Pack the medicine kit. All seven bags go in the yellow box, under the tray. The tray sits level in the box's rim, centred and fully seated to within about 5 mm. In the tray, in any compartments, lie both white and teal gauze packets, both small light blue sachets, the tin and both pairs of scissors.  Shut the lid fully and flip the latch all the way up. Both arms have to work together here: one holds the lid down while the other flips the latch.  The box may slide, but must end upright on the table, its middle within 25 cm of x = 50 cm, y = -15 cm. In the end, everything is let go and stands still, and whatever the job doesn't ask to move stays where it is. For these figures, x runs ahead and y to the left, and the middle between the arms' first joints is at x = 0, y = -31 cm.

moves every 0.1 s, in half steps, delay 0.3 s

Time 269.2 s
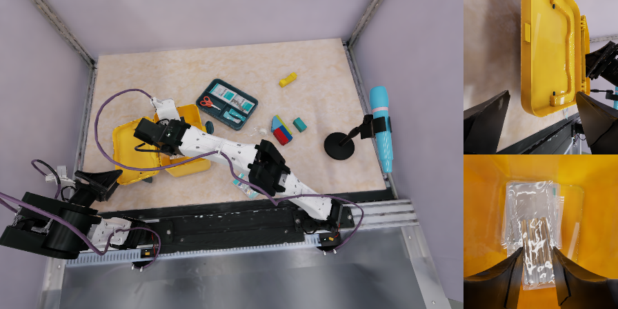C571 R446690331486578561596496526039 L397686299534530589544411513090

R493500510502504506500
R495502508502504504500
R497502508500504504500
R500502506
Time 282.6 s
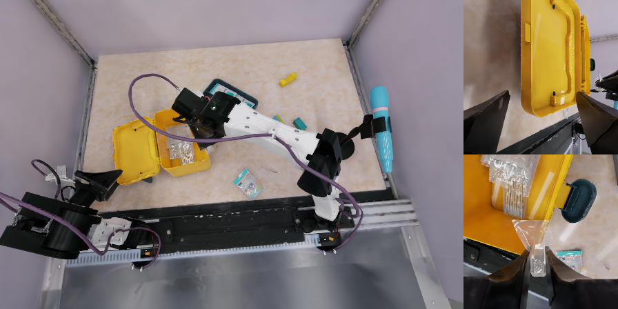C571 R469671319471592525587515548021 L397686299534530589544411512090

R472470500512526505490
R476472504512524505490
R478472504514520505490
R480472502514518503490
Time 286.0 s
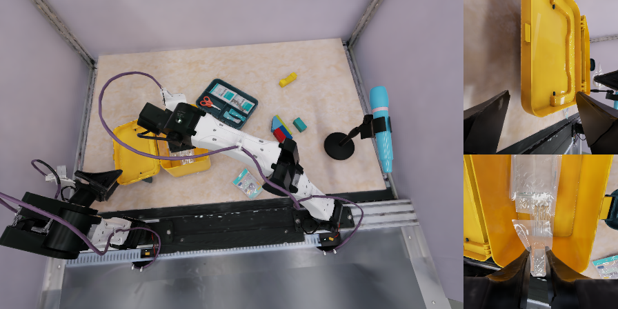C571 R453674319480590539596511524021 L397686299534530589544411512090

R497608490487498481490
R497602490489498483490
R497582492491498487514
R497566492493498491511
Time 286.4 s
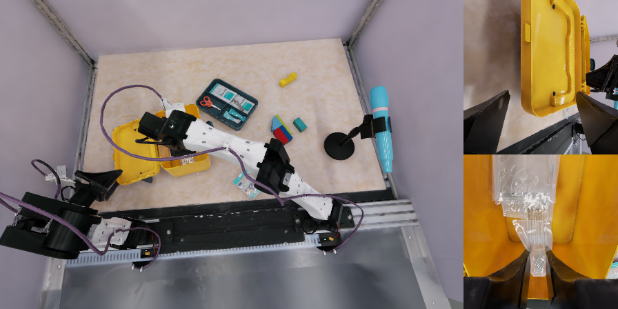C571 R452686319488593536597504524021 L397686299534530589544411512090

R497550492492498493510
R499546492492498493500
R501548490493498491500
R501548490493498491500
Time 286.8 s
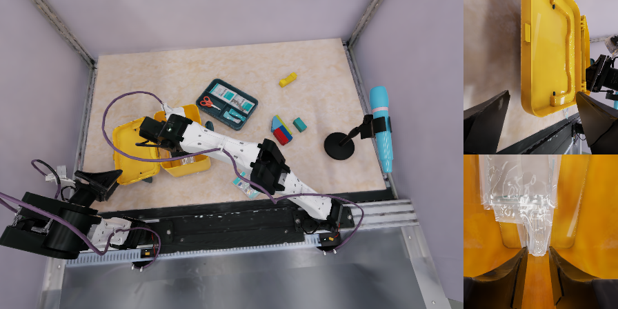C571 R452691319491593535597501524031 L397686299534530589544411512090

R501544492495498492500
R500530494494498496500
R498468496501498508500
R496412500509498519500
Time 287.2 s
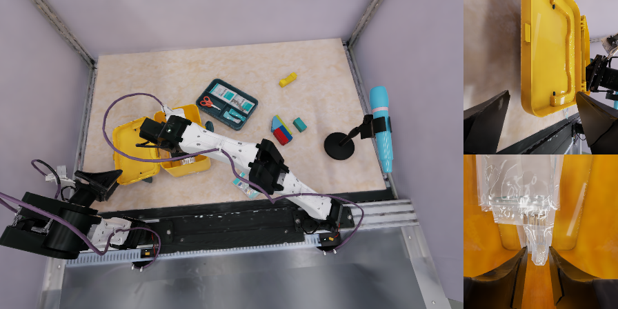C571 R452695318492594533597499524031 L397686299534530589544411512090

R498370500514498527500
R496328504517498535500
R494348504515498533500
R496354504516500531500
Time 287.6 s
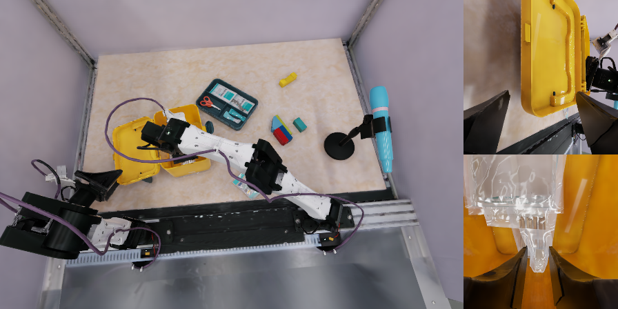C571 R452697317493595531597499524031 L397686299534530589544411512090

R498366502516500529500
R508370497516496523540
R515354493518490523540
R539384485519486518540
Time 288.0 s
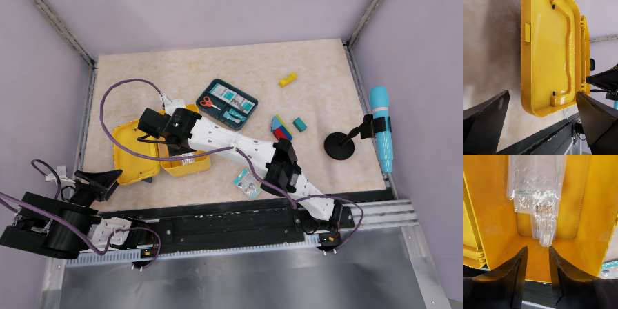C571 R451677318479590537596512525031 L397686299534530589544411512090

R566426477517484507522
R576470474514484501517
R568494477516484501506
R556508480518484505500
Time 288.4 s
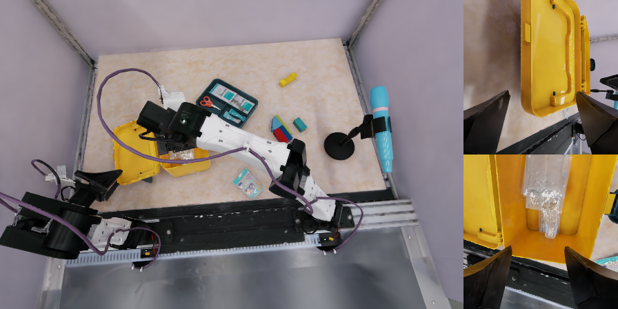C571 R453666316471587540594518529079 L397686299534530589544411512090

R556512480518484505500
R556504482519484510500
R553496484521484512500
R553498486519484512500
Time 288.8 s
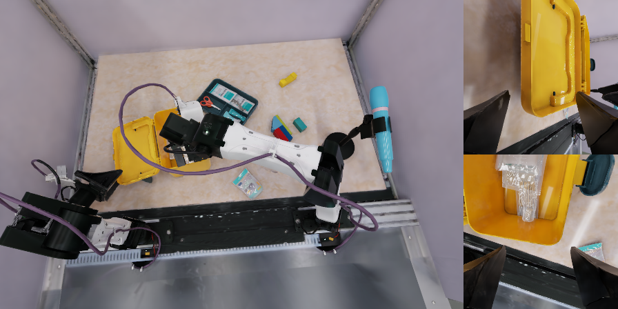C571 R467670310473588539592512536090 L397686299534530589544411512090

R553502484519484510500
R555510484519484508500
R556514482520484506500
R558516482520484506500
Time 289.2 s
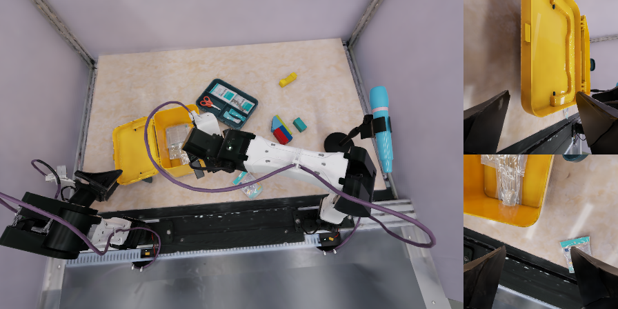C571 R478675305470587540589511544090 L397686299534530589544411512090

R559514485519484508500
R559516485519486508500
R559518485520486506500
R558520482520484506500
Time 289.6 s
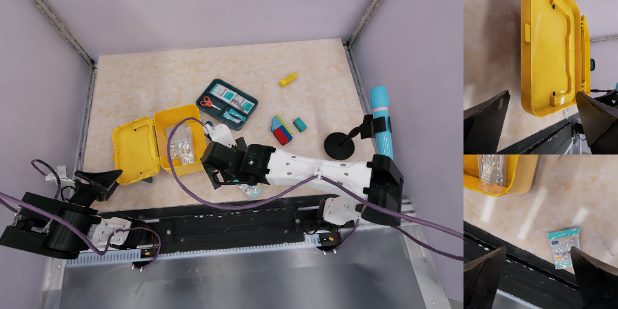C571 R489680300467585540585508551090 L397686299534530589544411512090

R557522484518484505500
R555528488518484503500
R545526493518486505500
R535528495518486503500
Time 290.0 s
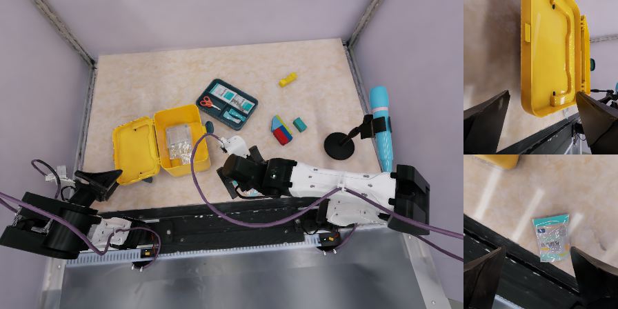C571 R500686295464584542581506558090 L397686299534530589544411512090

R528524498516488503500
R516512503514492505500
R499508512514494505500
R489508517512494505500
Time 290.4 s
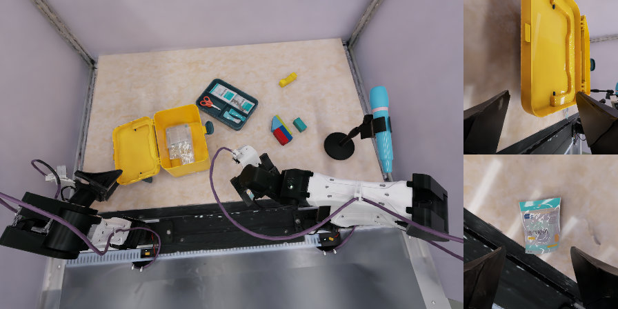C571 R509692291461582542576503564090 L397686299534530589544411512090

R484512519512494503500
R488516519510496501500
R490516519510496501500
R490514519508498503500
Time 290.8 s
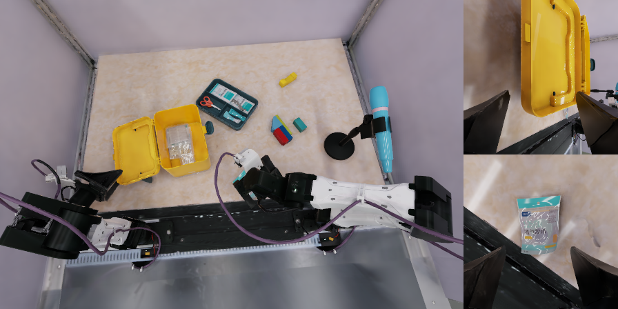C571 R509694291458580543574502567090 L397686299534530589544411512090

R491514517508498503500
R493512515508498503500
R497508514506500502500
R499504514506500502500
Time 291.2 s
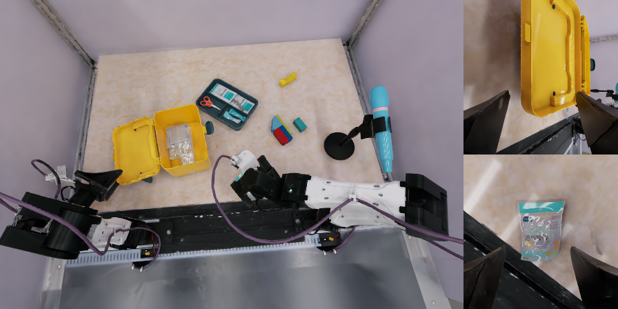C571 R507696292458580543572501570090 L397686299534530589544411512090

R501500512
R503502512
R505502510
R503502510
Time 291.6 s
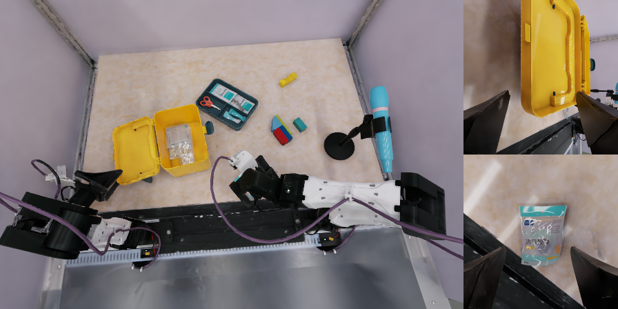C571 R506697293457579543571500571090 L397686299534530589544411512090

R501500508
R500498506
hold
hold
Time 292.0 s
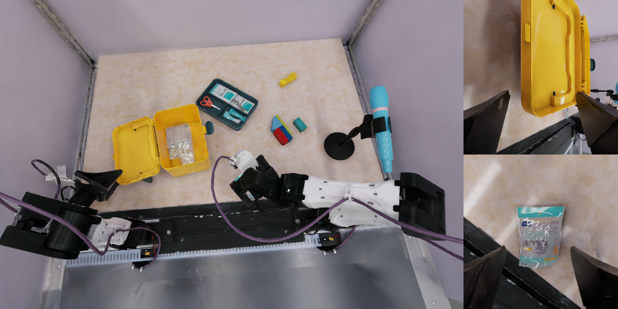C571 R507698293457579544571500571090 L397686299534530589544411512090

hold
R502508502
R502518502
R504526502500498500500
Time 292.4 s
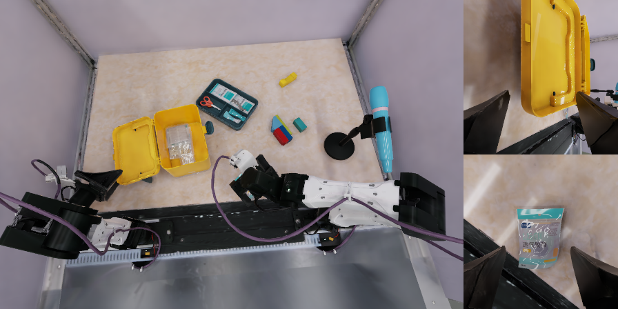C571 R506698294456578545571499571090 L397686299534530589544411512090

R502528502
R498526502
R492522499
R490520499
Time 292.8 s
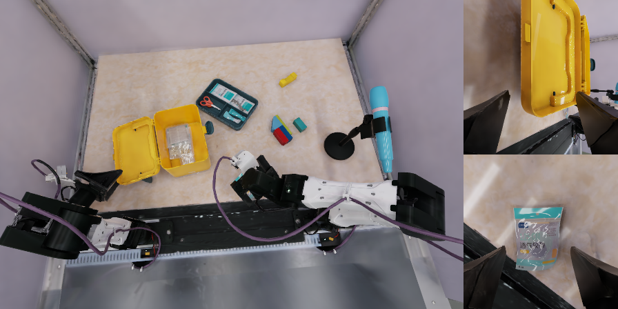C571 R507700294457578545571499570090 L397686299534530589544411512090

R492518497
R494518498
R494518498
R494518498
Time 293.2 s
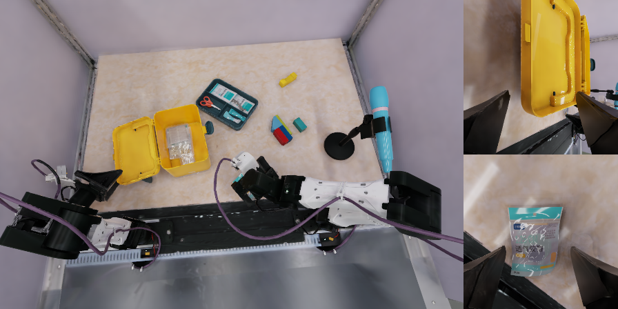C571 R508704295457578546571498571090 L397686299534530589544411512090

R494514496
R494508496
R496508494
R498506494
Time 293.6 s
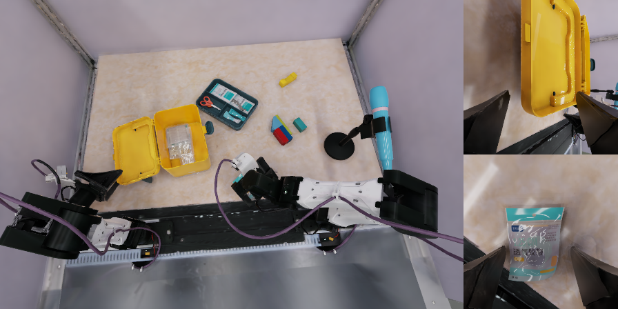C571 R507706295456577546571498570090 L397686299534530589544411512090

R498506494
R500506494
R500506494
R500506494
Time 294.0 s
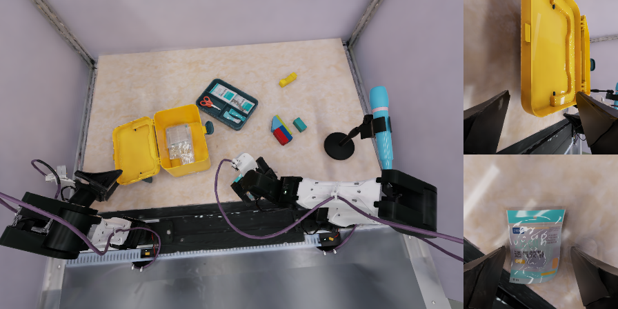C571 R507706295456577546571499570090 L397686299534530589544411512090

R502506494
R502506494
R504506494
R504506496
R504506496498500498460
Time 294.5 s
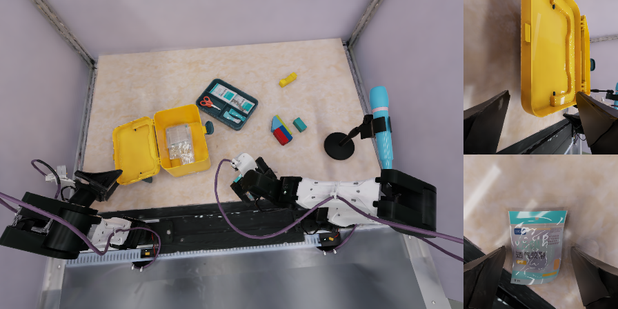C571 R506706295455577546571500571090 L397686299534530589544411512090

R504506496498500498460
R506506496498500498460
R506506496498500496460
R506506496498500496460
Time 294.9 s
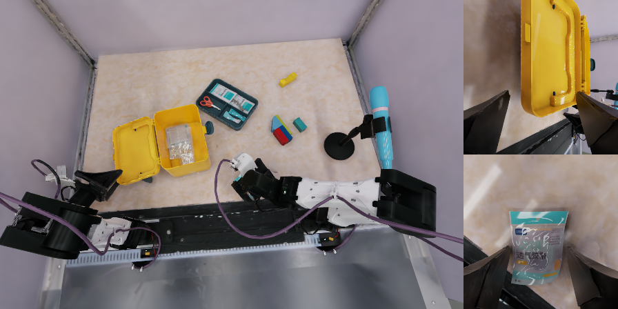C571 R506706295454577545570500571069 L397686299534530589544411512090

R506506496498500496460
R506506496
R506506496
R506506496
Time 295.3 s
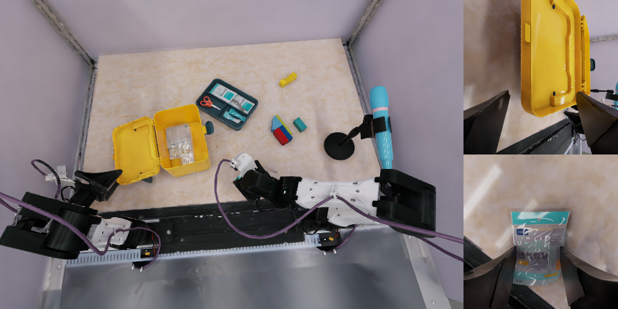C571 R506706295454577545570500571059 L397686299534530589544411512090

R506506496
R506506496
R506504496
R506506496
R506506496
R506478496
R506450496
R506408496498502498490
R500370500500506504490
R487342507503508510490
R487342509503512508490
R474364522502514504490
R459384537504516502490
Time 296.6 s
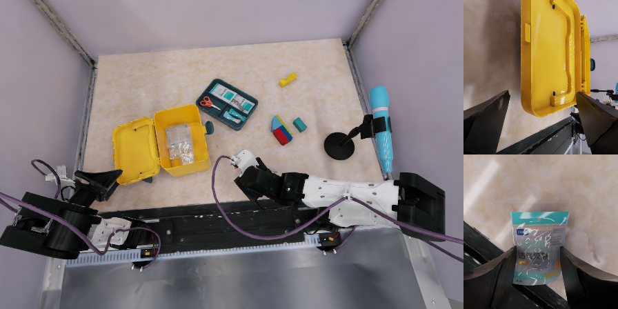C571 R507696295456578544570499571059 L397686299534530589544411512090

R444416548504514500490
R438442555504514502490
R439454557506514504490
R433452561507514509490
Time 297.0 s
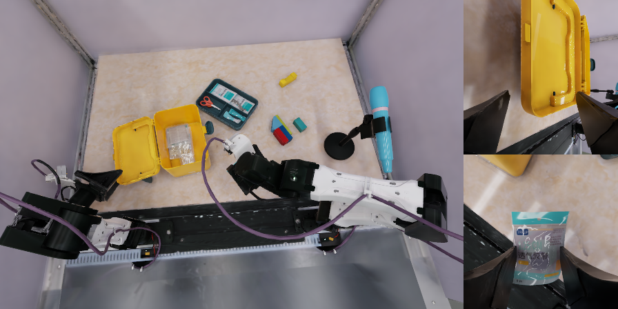C571 R500676297455577545573502569059 L397686299534530589544411512090

R425446562509514511490
R423442564509514513490
R423444566509514513490
R425444566509514513490
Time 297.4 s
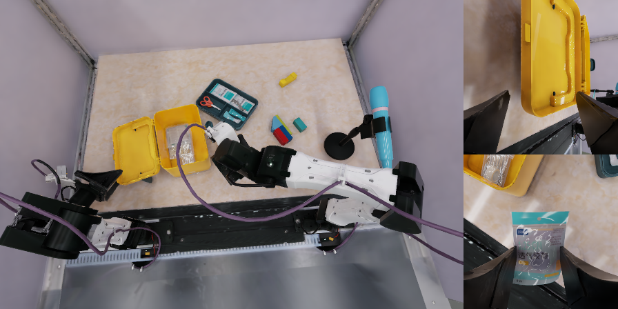C571 R490673304459579546575501566059 L397686299534530589544411512090

R427444565509514513490
R427444565509514513490
R427444565509516513490
R429444565509516511490
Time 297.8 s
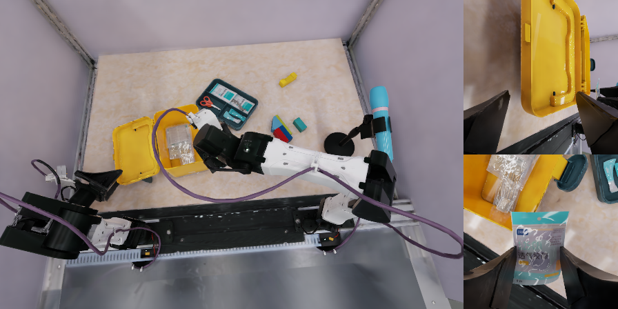C571 R478670312459578548577502563059 L397686299534530589544411512090

R429446565509516511490
R433448565509516509490
R437448563509516509490
R437448563509516509490
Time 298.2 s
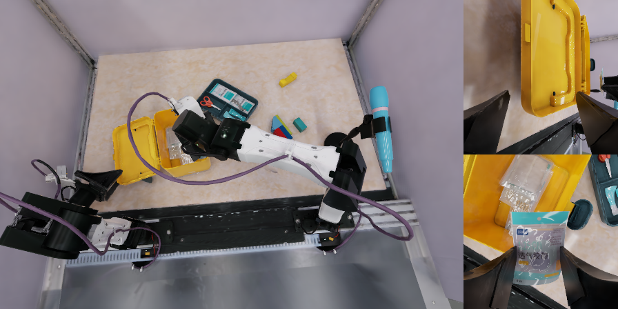C571 R465667320459576550579503561059 L397686299534530589544411512090

R441450562509516509490
R449452556509516509490
R466458546508514507490
R483476535506514504490
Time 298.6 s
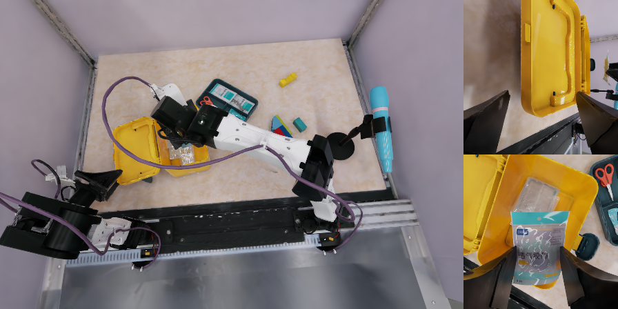C571 R453663328459574553581504558059 L397686299534530589544411512090

R492486527506514504490
R496492526506514504490
R494490526508512507490
R492482525509512509490
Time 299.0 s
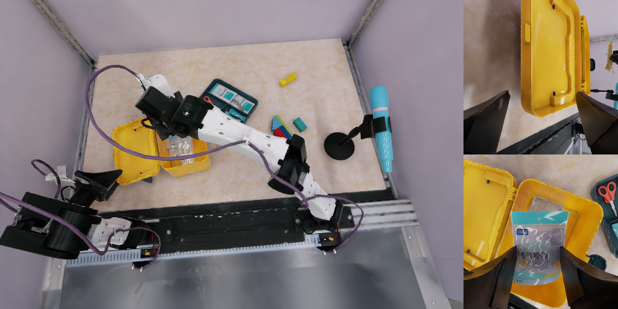C571 R445663333459573554583505555059 L397686299534530589544411512090

R490476527511512511490
R488476527511512511490
R484480529511512513490
R484480529511512513490
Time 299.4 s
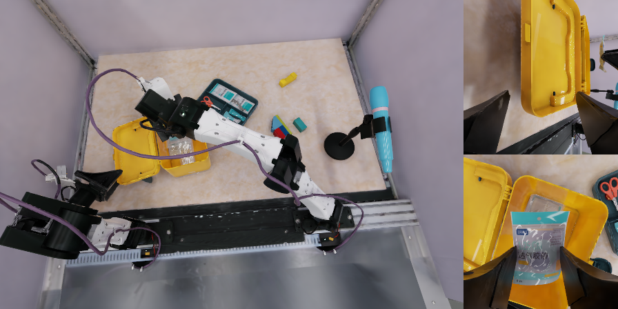C571 R445667334462575554584503554059 L397686299534530589544411512090

R484468527511510515490
R488462527511510515490
R488460525511510515490
R490460525511510515490
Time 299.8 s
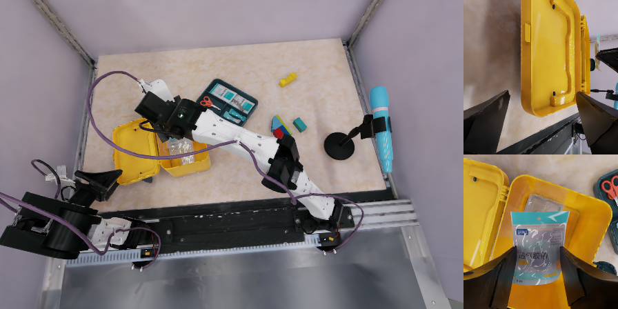C571 R444670335464576554585503553059 L397686299534530589544411512090

R488458523511510515490
R488458523511508513490
R490460521511508513490
R495470516509506509490
R499488508504504504490
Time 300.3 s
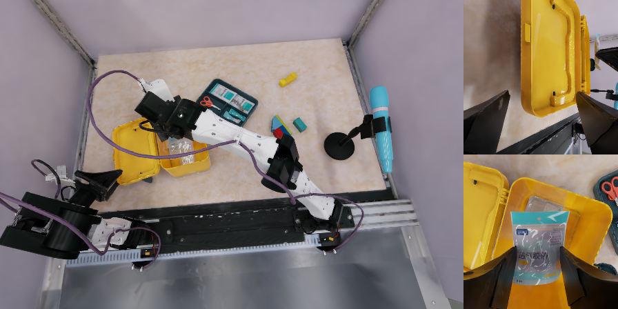C571 R444669336463575556585504552059 L397686299534530589544411512090

R502494500
R504496498
R504496496
R504498496
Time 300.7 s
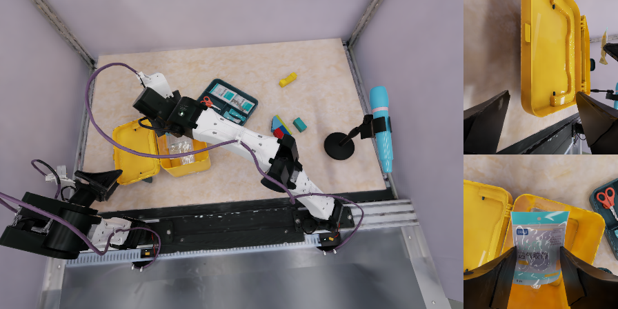C571 R442666338462570560587506549059 L397686299534530589544411512090

R504498496
R502498496
R502492496
R500490498
R502490498
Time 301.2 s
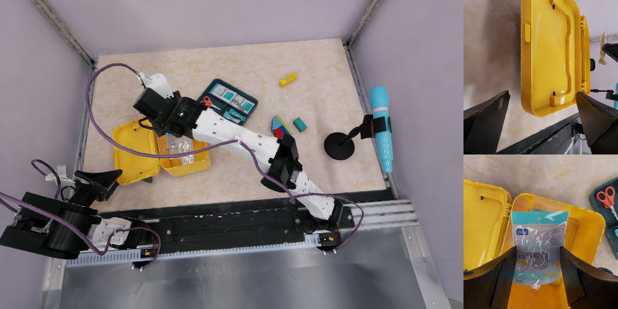C571 R442666338462571560587505549059 L397686299534530589544411512090

R502490498
R500490498
R500490498
R500494498
R500496498
R500496498
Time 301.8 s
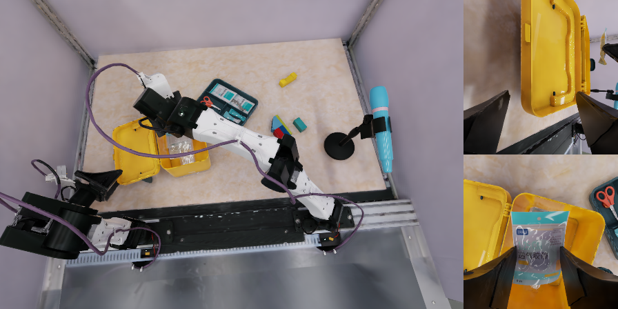C571 R442666338462571560587505549059 L397686299534530589544411512090

R500496498
hold
hold
hold
hold
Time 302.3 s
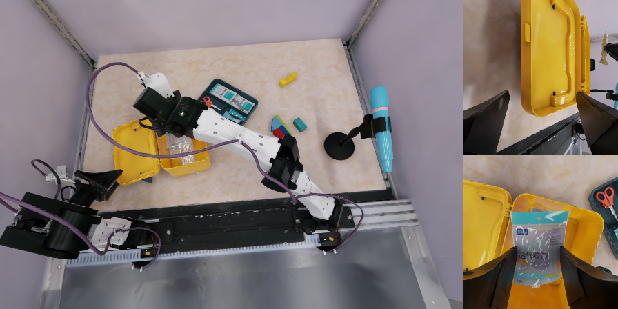C571 R443665338462570560587506549059 L397686299534530589544411512090

R502530498496500494490
R502562500495500490490
R504584500493500487490
R504610500491500483490
R500614504491502485490
R493606508493502489490
R489616507495502490490
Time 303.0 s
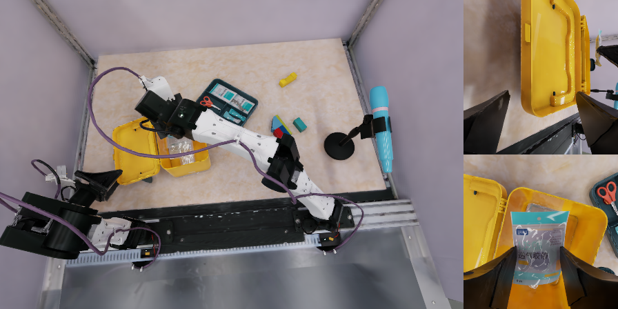C571 R444671337465573558587503549059 L397686299534530589544411512090

R492634505493502489490
R494622504493502489514
R494594504495502492511
R492566505498502496510
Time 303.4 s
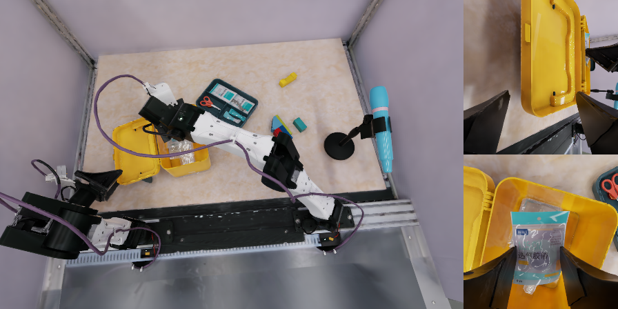C571 R444679338467575557587501549059 L397686299534530589544411512090

R492552505
R496554504
R498554502496502494500
R500552500496502494500
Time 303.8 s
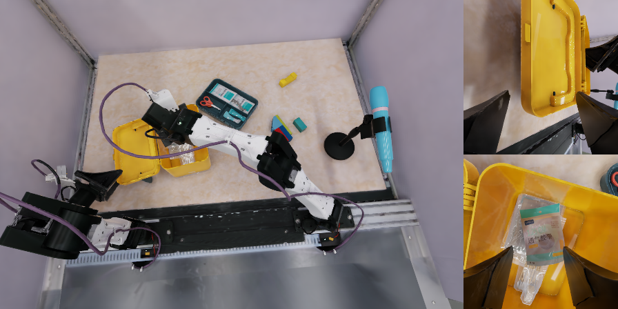C571 R444686338469577556587500549070 L397686299534530589544411512090

R504544500496502494500
R504480500502500502500
R500412502507500511500
R498360504513500519500
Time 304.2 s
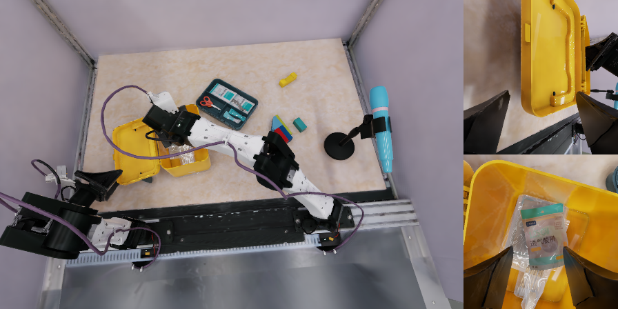C571 R443691338470577555588500548070 L397686299534530589544411512090

R496316504516500525500
R498328504514500523500
R502354500513500519500
R508358499513500517500
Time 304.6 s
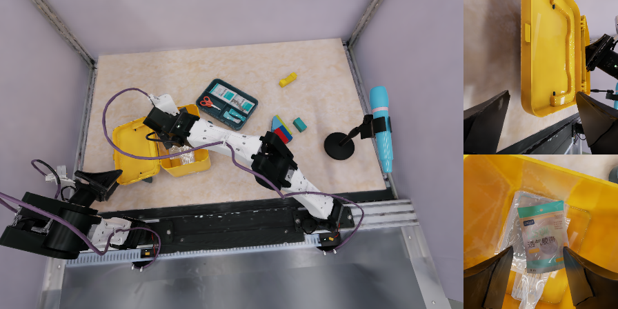C571 R444691338470578555588499548070 L397686299534530589544411512090

R513352493513498515500
R533356513515494513460
R556366530517488513460
R568396533515486507465
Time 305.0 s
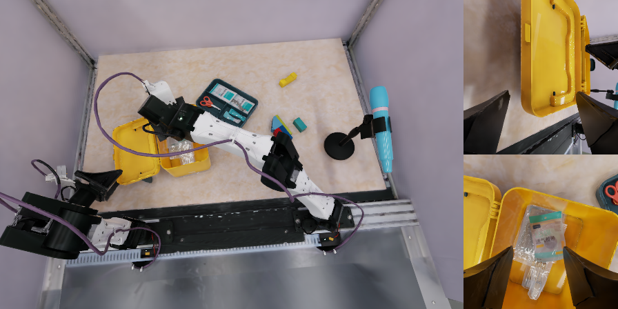C571 R442675339464572558588505548070 L397686299534530589544411512090

R575416546515484507491
R564430551517480511494
R563444545517476511500
R561442547517474513500
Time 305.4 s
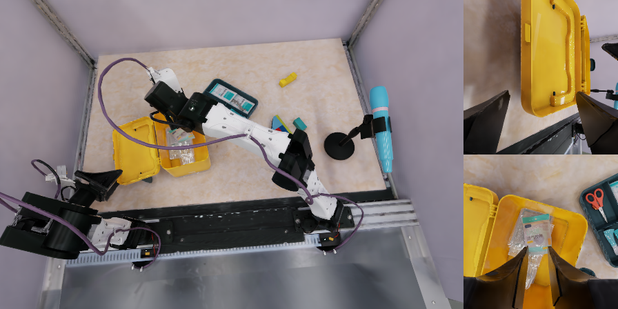C571 R450664343461569560587505550026 L397686299534530589544411512090

R556432553521474516500
R552426552521474518500
R552428550523474518500
R553430546523472516500
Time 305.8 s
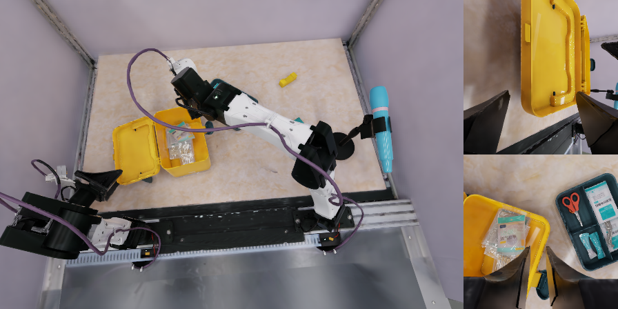C571 R462666352458569559584504554023 L397686299534530589544411512090

R553434544521472516500
R553440546523470516500
R553446546523470516500
R553452542523470514500
